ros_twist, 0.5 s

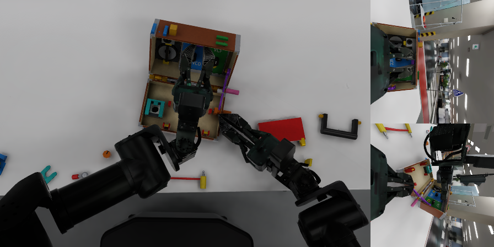R 461 -107 36, 66 68 -32, 72 -69 1, 0. L 614 -41 130, 98 -13 -12, -14 -99 -2, 16. Camera 303 -1 843, 17 -1 -98, 2 -100 2

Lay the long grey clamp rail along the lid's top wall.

right_twist: {linear: {x: -0.001, y: 0.000, z: 0.000}, angular: {x: 0.01, y: 0.00, z: 0.00}}
right_gripper: {position: 0.000}
left_twist: {linear: {x: -0.001, y: -0.007, z: 0.001}, angular: {x: 0.01, y: 0.06, z: 0.00}}
left_gripper: {position: 0.000}
